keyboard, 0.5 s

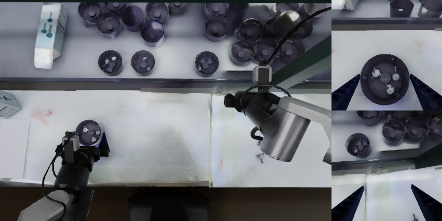R 252 727 165, 2 87 50, 100 0 -4, 98. L -270 823 48, 0 61 79, 100 0 -1, 102. Camera 859, 0 99 16, 100 0 0

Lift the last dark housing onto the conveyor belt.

R> x1 L> r6 w1 x29
